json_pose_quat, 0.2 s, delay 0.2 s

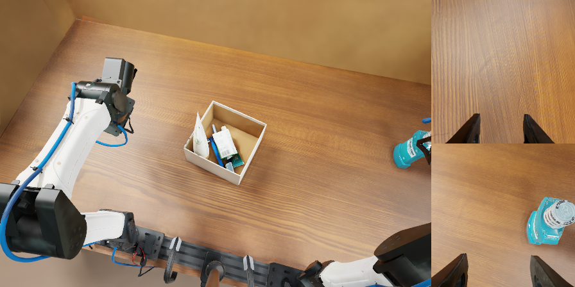R 371 -444 232, 59 14 -79, 24 -97 0, 47. L 281 351 169, 23 43 -87, 97 -13 19, 34. Camera -19 -14 832, 40 11 -91, 25 -97 0
{"right": {"position": [0.371, -0.444, 0.232], "rotation": [0.038, -0.941, -0.113, -0.318], "gripper": 0.047}, "left": {"position": [0.281, 0.351, 0.169], "rotation": [0.084, -0.714, -0.652, -0.241], "gripper": 0.034}}

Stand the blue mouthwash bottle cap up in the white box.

{"right": {"position": [0.381, -0.487, 0.231], "rotation": [0.050, -0.934, -0.121, -0.331], "gripper": 0.048}, "left": {"gripper": 0.035}}
